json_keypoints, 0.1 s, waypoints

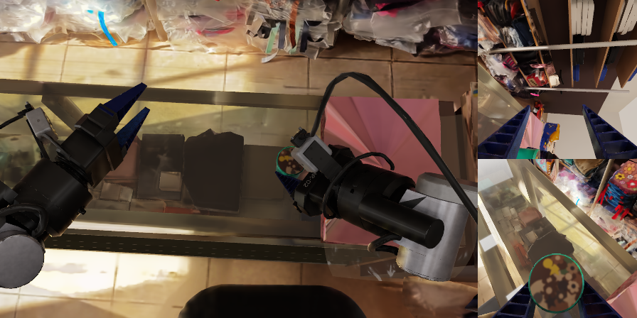R 354 -78 101, 47 61 -64, 79 -61 0, 44. L 424 152 216, 84 -52 -17, 12 -13 98, 71. Camera 149 -5 855, 27 1 -96, 0 -100 -1
{"right": {"points": [297.5, -150.8, 177.7, 328.7, -58.3, 100.8, 379.5, -97.8, 100.9]}, "left": {"points": [322.9, 214.2, 235.9, 429.1, 146.4, 260.3, 418.3, 158.4, 170.7]}}

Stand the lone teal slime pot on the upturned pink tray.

{"right": {"points": [293.2, -181.0, 182.1, 333.6, -94.3, 105.2, 372.7, -128.0, 105.0]}, "left": {"points": [323.2, 213.8, 236.8, 429.7, 146.1, 260.7, 418.0, 158.0, 170.5]}}
